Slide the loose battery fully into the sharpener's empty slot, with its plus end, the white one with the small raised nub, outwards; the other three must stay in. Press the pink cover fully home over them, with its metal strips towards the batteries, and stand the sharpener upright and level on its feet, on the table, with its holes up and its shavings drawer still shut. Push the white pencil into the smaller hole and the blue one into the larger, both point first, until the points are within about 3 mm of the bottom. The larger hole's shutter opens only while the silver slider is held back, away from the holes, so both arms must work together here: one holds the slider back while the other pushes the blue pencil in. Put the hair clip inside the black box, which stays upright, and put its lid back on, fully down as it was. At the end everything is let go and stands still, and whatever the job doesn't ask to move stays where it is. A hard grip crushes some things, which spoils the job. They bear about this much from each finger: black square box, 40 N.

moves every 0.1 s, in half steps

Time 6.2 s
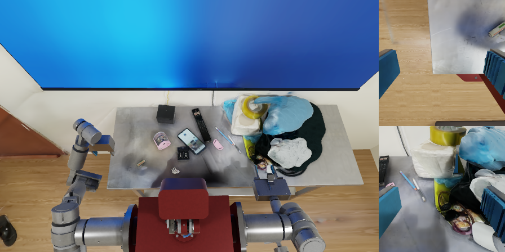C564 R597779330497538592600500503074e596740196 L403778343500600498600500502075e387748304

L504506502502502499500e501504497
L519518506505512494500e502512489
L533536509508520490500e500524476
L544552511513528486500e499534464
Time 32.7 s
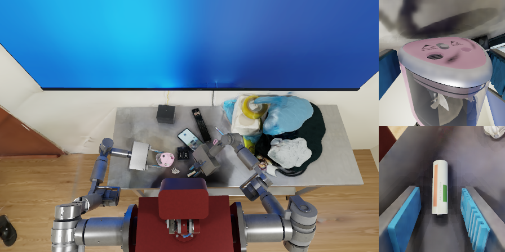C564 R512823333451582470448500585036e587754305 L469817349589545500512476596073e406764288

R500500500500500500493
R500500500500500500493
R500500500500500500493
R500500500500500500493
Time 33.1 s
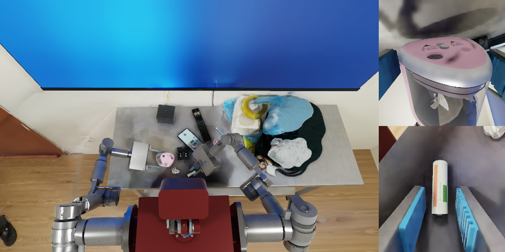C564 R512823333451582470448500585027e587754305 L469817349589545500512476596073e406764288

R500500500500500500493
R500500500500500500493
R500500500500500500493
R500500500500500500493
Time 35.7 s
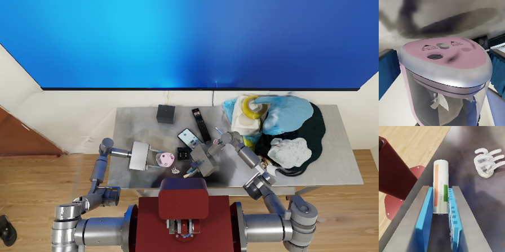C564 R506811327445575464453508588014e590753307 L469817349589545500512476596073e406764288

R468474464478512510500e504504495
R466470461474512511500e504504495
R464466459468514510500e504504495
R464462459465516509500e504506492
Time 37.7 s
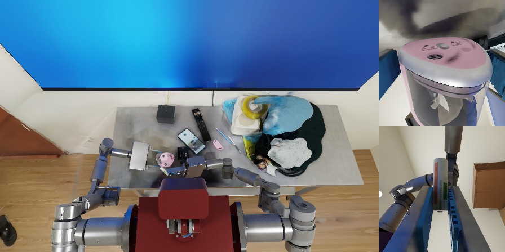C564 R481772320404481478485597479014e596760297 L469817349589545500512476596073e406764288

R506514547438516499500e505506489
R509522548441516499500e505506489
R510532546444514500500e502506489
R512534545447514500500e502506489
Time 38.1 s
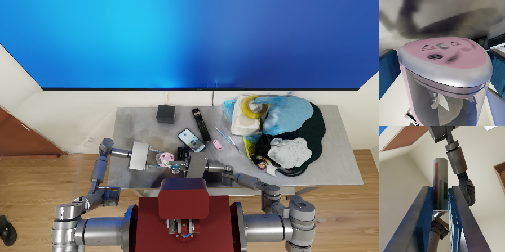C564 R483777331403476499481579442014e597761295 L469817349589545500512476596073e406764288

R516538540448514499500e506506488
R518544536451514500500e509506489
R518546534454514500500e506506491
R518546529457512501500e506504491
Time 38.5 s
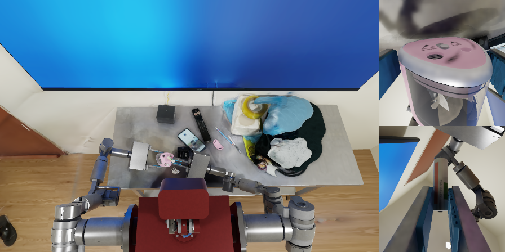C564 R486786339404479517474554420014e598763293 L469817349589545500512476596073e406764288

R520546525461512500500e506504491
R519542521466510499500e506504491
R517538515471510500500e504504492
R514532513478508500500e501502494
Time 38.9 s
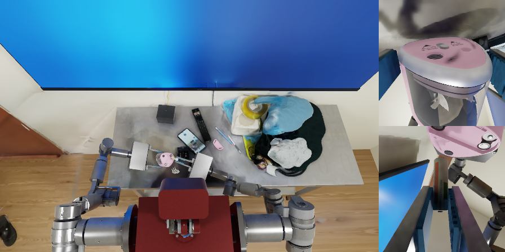C564 R490795343406484529467533412014e599763291 L469817349589545500512476596073e406764288

R511526509481506501500e501502497
R509518506486504500500e503502498
R504510502493502500500e502500499
Re499500498
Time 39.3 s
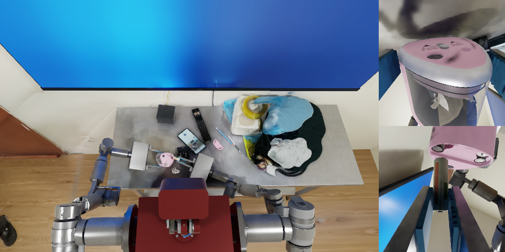C564 R492799344406487533465526410014e599763291 L469817349589545500512476596073e406764288

hold
hold
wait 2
R496506501e487502499
R486514505e464504498
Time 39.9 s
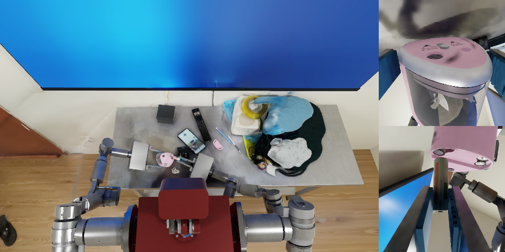C564 R491800345406487533465526410014e598764290 L469817349589545500512476596073e406764288

R483510504e459504497
R490502500e477502499
hold
hold
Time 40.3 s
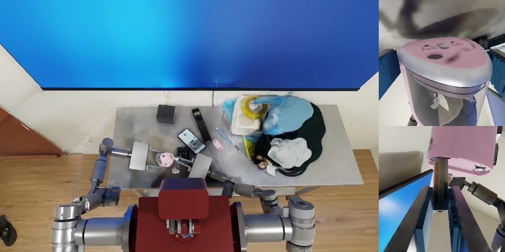C564 R490801345406487533465526410014e593764290 L469817349589545500512476596073e406764288

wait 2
R498504501506494501500
R497508499509490503500
R493506497507494503500
R491504501
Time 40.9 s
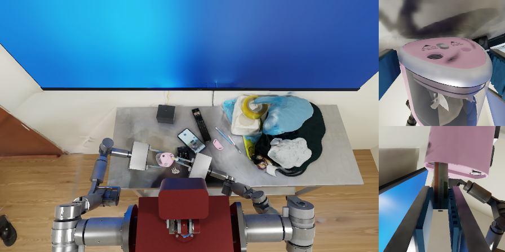C564 R489802345405485528468530410014e583764288 L469817349589545500512476596073e406764288

R496504498
R501502497
R502504496
R502504496
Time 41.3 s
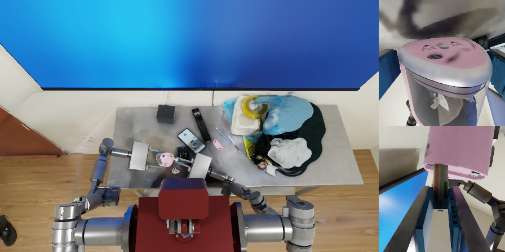C564 R489802345406485529468529410014e582764288 L469817349589545500512476596073e406764288

R500500500494498495500
R498498504486496487500
R497494507483496483500e620476554
R500490510485494481500e585470546
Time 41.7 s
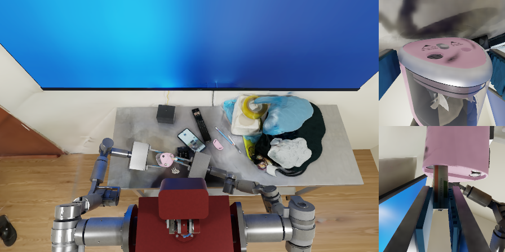C564 R488802346404495527473523407013e597761295 L469817349589545500512476596073e406764288

R500496507484496484500
R497498507485496486500
R497500507492498491500
R498504504
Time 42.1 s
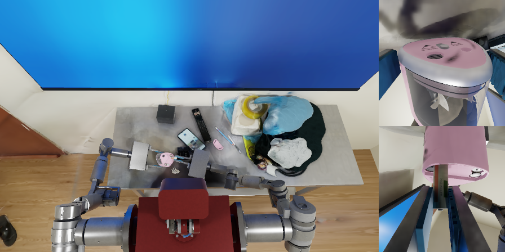C564 R488802347403505525477518404013e603758299 L469817349589545500512476596073e406764288

R497504502
R497504502
R497502502
hold
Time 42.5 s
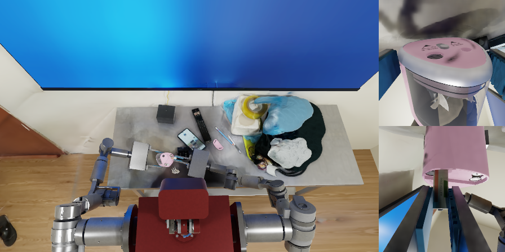C564 R487803347403506525477518404013e602758299 L469817349589545500512476596073e406764288

hold
hold
R498504501
R497506502
R496508501
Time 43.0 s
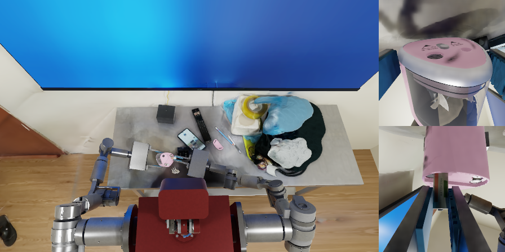C564 R487803347403506525477518404013e601758299 L469817349589545500512476596073e406764288

R494508502
R495508503
R495506503
R498504501
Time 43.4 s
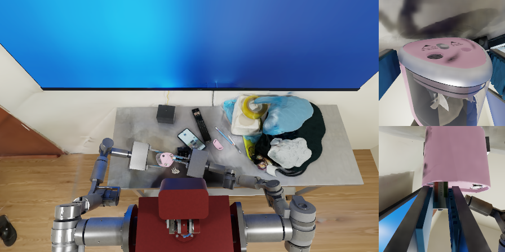C564 R486805348403506525477518404013e599759299 L469817349589545500512476596073e406764288

hold
R500500500500500500514
R500500500500500500514
R500500500500500500505
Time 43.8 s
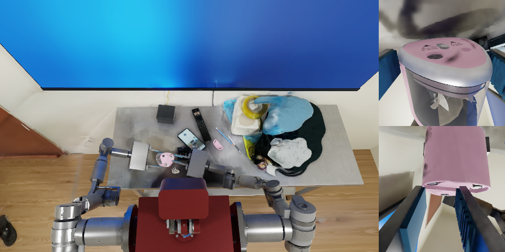C564 R486805348403506525477518404027e598759299 L469817349589545500512476596073e406764288

hold
hold
hold
R505496497500500500511
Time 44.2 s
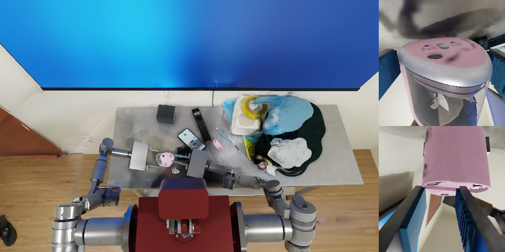C564 R486805347403505524477517404031e599759299 L469817349589545500512476596073e406764288

R509494496500500500511
R513496498
R512494499
R511494498
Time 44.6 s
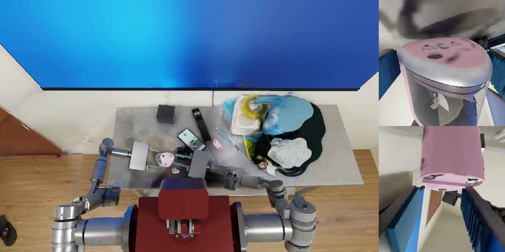C564 R488804346403506524477517404037e602758299 L469817349589545500512476596073e406764288

R509496496
R506498498
R506498498500500500511
R506496498500500500511
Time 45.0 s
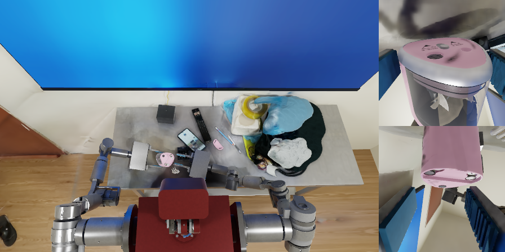C564 R489803346403505524477517404046e604758299 L469817349589545500512476596073e406764288

R506496498
R506496498
R507496500
R507498500
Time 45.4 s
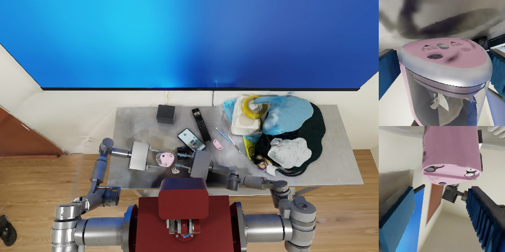C564 R490802345403505524477517404048e606758299 L469817349589545500512476596073e406764288

R506498498
R506496498
R506496498
R506498498
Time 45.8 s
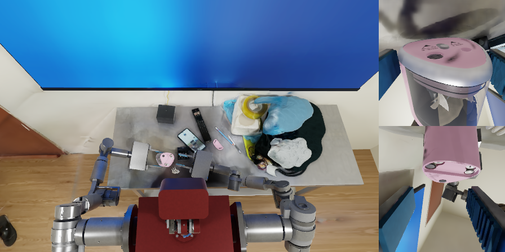C564 R492801345403505524477517404048e608757298 L469817349589545500512476596073e406764288

R506498498
R504498499
hold
hold
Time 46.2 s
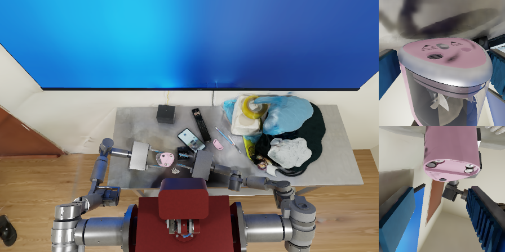C564 R492801345403505524477517404048e609757298 L469817349589545500512476596073e406764288

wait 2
Re500500500
R499504503498502497500e502500499
R501508504495502493500e506500498
R503512508493504490500e509500496
R504516509490506490500e513500494
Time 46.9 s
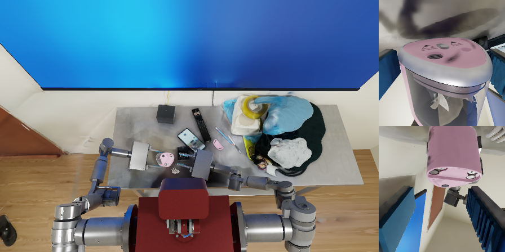C564 R493803346404512526476515404048e611757298 L469817349589545500512476596073e406764288

R506516513489506488500e514500493
R510516515489508484500e518500490
R516516516488508482500e521500488
R523516516486510480500e521500488
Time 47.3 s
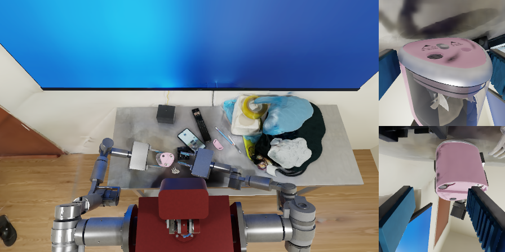C564 R495806349408526530472510405048e614757296 L469817349589545500512476596073e406764288

R530512518490512478500e523500487
R537510518488512479500e523498487
R544506521488512479500e523498487
R553502524490514478500e524498486
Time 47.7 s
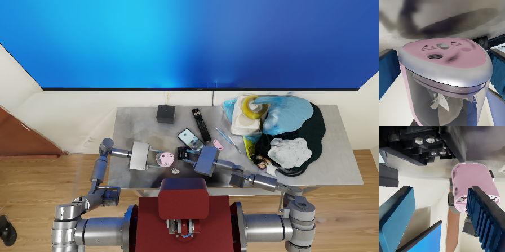C564 R503808354417543535464507407048e619757293 L469817349589545500512476596073e406764288

R561500526491516477500e524498486
R569496526493516476500e524498486
R574492522493516476500e521498485
R578488521492518478500e521498485
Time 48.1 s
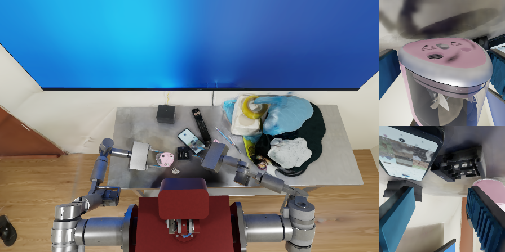C564 R518806359430559542454509412048e624756290 L469817349589545500512476596073e406764288

R580486520494518480500e521498485
R580486518496518481500e520498486
R578484514496518483500e518498488
R572484513496516483500e515498490
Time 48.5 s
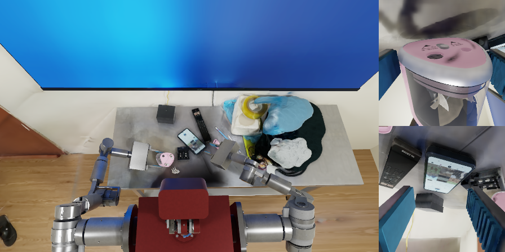C564 R535803362445569548444513418048e628756287 L469817349589545500512476596073e406764288

R563486510497514485500e512498492
R551488506498510489500e509498492
R538490503498508494500e507500493
R523494501499506496500e505500494
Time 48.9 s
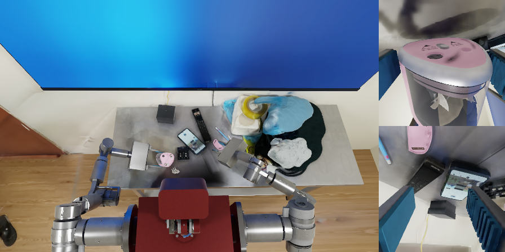C564 R544801364454573550440515422048e629756285 L469817349589545500512476596073e406764288

R508498502e502500499
hold
hold
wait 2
R503504508e497500502
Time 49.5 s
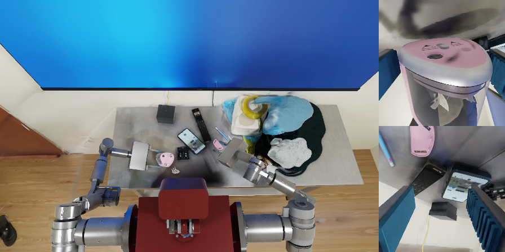C564 R545801364455574551439516422048e629756286 L469817349589545500512476596073e406764288

R514514527497508495500e483504514
R525524551492516488500e463506531
R530530564487520485500e445506543
R530534564481522484500e432504552
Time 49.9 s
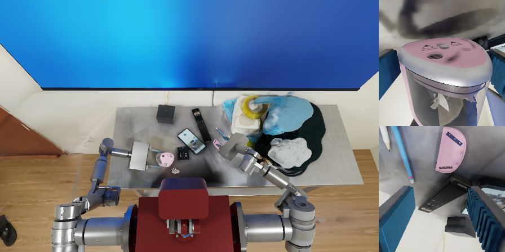C564 R552807375468581549431516429048e620756292 L469817349589545500512476596073e406764288

R525536553475524485500e422498556
R515534536470522484500e415492556
R504530512465518485500e411484554
R492524491465516488500e415480549
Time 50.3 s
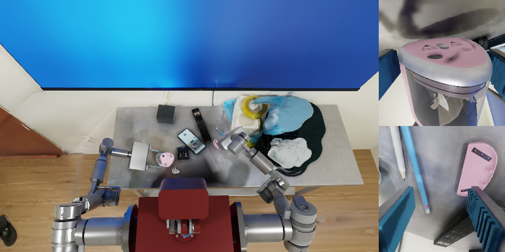C564 R556815380485593532422509438048e603755304 L469817349589545500512476596073e406764288

R483516475464512491500e422476539
R480510468468506493500e432476532
R478504469477502494500e449482521
R485502479485502496500e469488512
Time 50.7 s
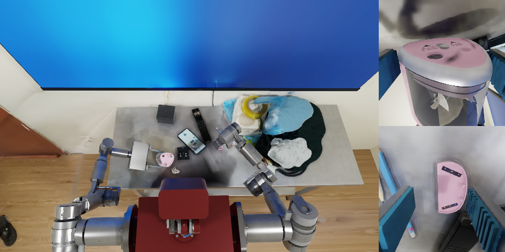C564 R552817374492599513419501441048e591751310 L469817349589545500512476596073e406764288

R494500492e489494505
hold
hold
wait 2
R491508501500498500500
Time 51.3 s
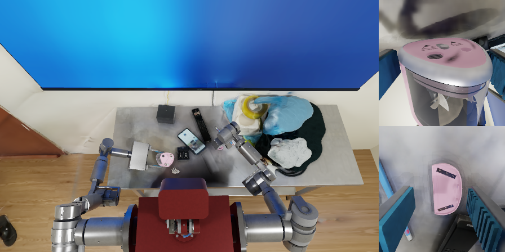C564 R552818374492599511419500442048e589750310 L469817349589545500512476596073e406764288

R483518504
R486514505
R491514504500498500500
R492518503
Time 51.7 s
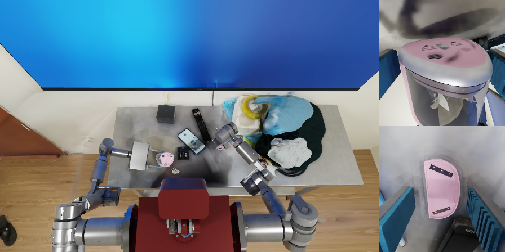C564 R549821374492599511419500441048e587749311 L469817349589545500512476596073e406764288

R494516502
R497516499
R499514498
R500510500
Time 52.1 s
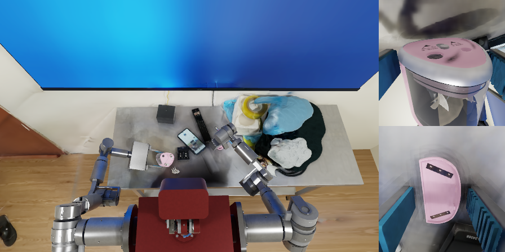C564 R549823375492599511419500441048e586749310 L469817349589545500512476596073e406764288

R500504500
hold
R500500500500498500495
R500502500500498500495
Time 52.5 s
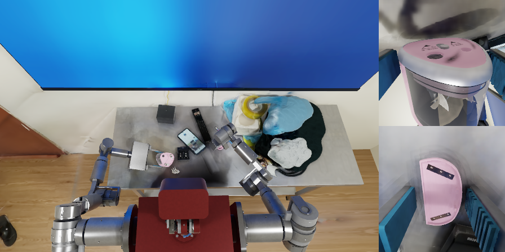C564 R549824375492599511420500440045e586749310 L469817349589545500512476596073e406764288

R500502500500500500490
R500500500500500500490
R500500500500500500490
R500500500500500500490
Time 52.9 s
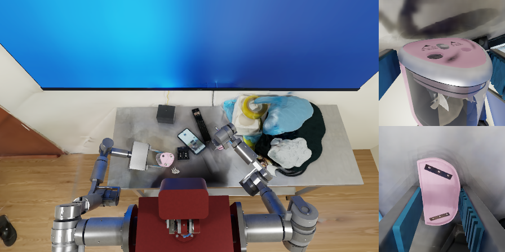C564 R549824375492599511420500440033e586749310 L469817349589545500512476596073e406764288

R500500500500500500490
R500500500500500500490
R500500500500500500495
R500500500500500500495
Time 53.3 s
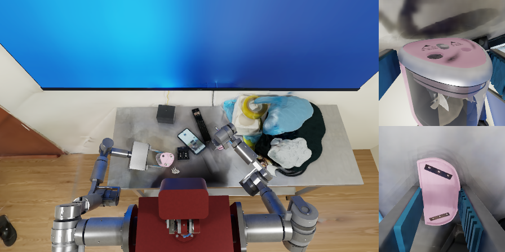C564 R549824375492599511420500440032e586749310 L469817349589545500512476596073e406764288

R500488500500500500495
R500476500500500500505
R500472500
R500472500e514490510
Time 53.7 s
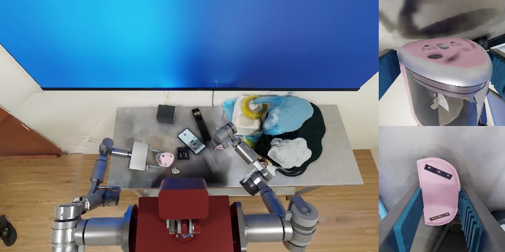C564 R548820374492599511420500440032e586749311 L469817349589545500512476596073e406764288

R500472500e515488511
R501472502
R501484502
R500496500
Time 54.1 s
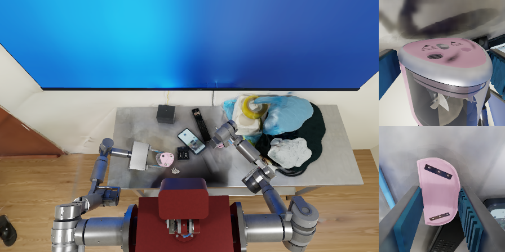C564 R548815375492599511420500440032e588747313 L469817349589545500512476596073e406764288

hold
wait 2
L500492500
L500482500
L499478498
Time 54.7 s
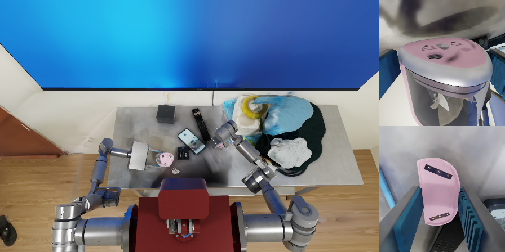C564 R548815375492599511420500440032e588747313 L469816349589546500512476596073e406764288

L502476499
L502486499
L502496499
hold
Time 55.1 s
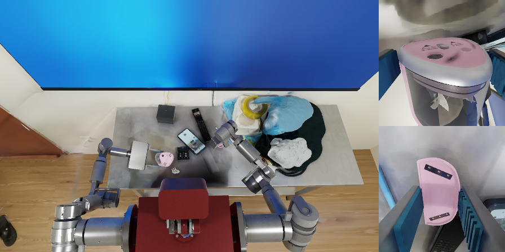C564 R548815375492599511420500440032e588747313 L469814348589546500512476596073e406764287

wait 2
L502496503504504502490e499498503
L503496508514512510490e492494513
L506494513529524517490e485486525
L507492517539536524490e480476538
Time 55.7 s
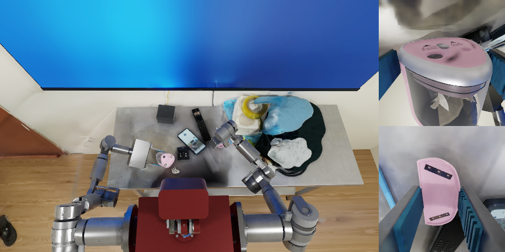C564 R548815375492599511420500440032e588747313 L470814350584555496528465589073e404762290

L505492521547546529490e478468549
L500492524552552532490e476462553
L495494525553554534490e475458551
L490496521553556534490e475456549
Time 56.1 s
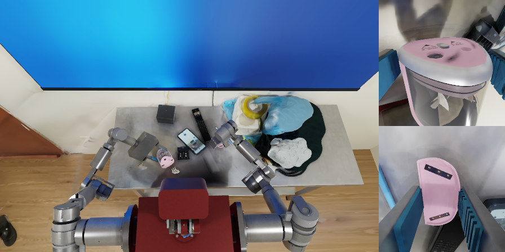C564 R548815375492599511420500440032e588747313 L469813354565576491567448553073e399755301

L485498517547556533490e477454545
L484500516542552529490e482456541
L483502514534544525490e484462530
L484502509525532519490e489472522
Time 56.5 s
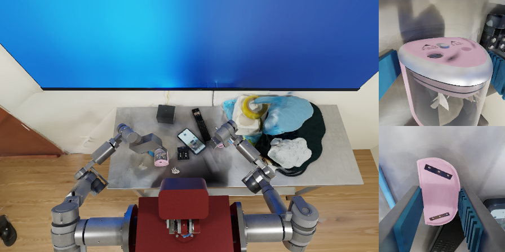C564 R548815375492599511420500440032e588747313 L466813357545589494589455510073e395747308

L491500504515520511490e492482513
L497500502505508504490e499492506
hold
hold
